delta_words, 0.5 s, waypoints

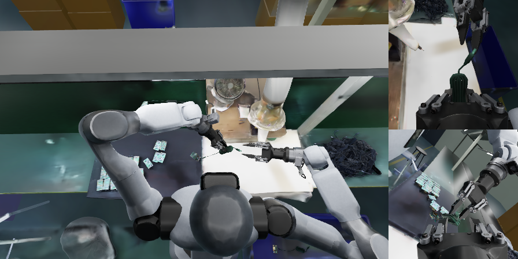R 229 867 333, -94 25 22, 1 -65 76, 44. L 154 915 356, 60 76 -24, -13 -20 -97, 24. Camera 1927, -1 89 45, 100 1 0

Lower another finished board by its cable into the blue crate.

R left 30 down 8 away 3 tipaway 0 close 44 L right 0 tipaway 0 close 24
